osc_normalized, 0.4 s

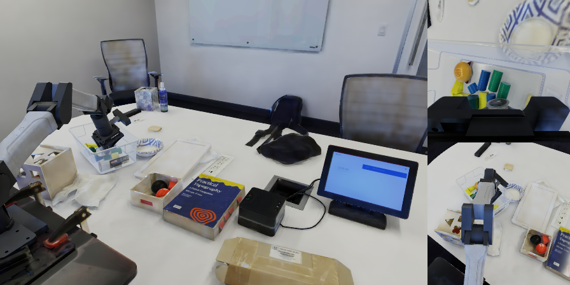R 514 310 60, 37 24 -90, -14 -94 -31, 39. Camera -145 -630 615, 77 45 -44, 50 -86 0

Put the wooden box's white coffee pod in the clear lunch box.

[0.004, 0.001, 0.004, -0.003, -0.003, -0.005, 0.23]
